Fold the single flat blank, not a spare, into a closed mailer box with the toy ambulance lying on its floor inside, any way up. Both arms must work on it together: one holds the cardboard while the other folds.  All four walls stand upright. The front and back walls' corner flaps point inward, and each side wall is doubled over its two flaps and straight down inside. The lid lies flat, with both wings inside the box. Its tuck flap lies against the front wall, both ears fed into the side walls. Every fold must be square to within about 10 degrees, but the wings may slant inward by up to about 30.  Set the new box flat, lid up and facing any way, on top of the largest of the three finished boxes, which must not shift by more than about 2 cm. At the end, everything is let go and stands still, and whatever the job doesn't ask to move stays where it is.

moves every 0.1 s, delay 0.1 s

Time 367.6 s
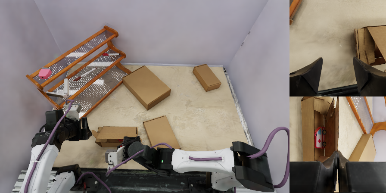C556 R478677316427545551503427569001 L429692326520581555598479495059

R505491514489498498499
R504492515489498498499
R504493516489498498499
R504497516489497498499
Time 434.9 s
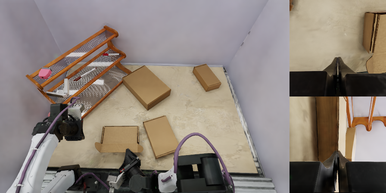C556 R479697306435523572501405531001 L427693322514591539599486496000

hold
R500501500 L503497499501499498500
L507494497502498496500
L515486495504496493500
R500502500 L522481493506495490500
R500502500 L529481491506495488500
R500503500 L533484490505495486500
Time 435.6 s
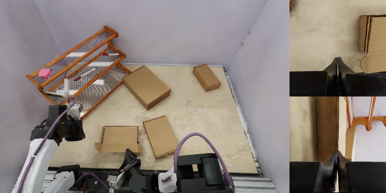C556 R479697306435523572501405531001 L430689322516588546599483499000

R500503500 L533492490503496486500
R500503500 L530499490501497487500
R500503500 L525503491500497489500
R500503500 L520504495500498492500
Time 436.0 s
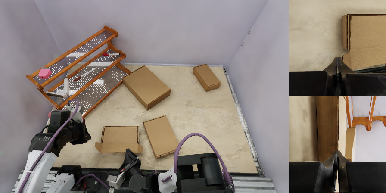C556 R479697306435523572501405531001 L438686319523583551596473500000

R500503500 L516504498501499494500
R500503500 L512505499501499495500
R500502500 L508504500502499497500
L504505501
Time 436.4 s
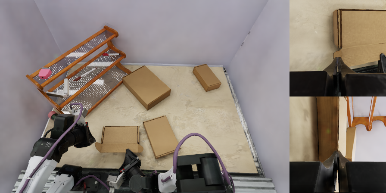C556 R479697306435524572500405531001 L443687316528581552594467500000

L503505501
L502506501501500500500
L501505501
L501502502
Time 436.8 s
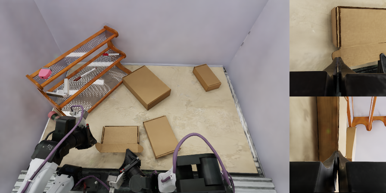C556 R479697306435524572500405531001 L444689316530580552594465500000

L500500503
L500499503
L500499503
L500499502
L500500502
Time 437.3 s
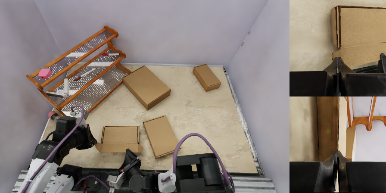C556 R479697306435524572500405531001 L444690316530580552594465500000

hold
hold
hold
hold
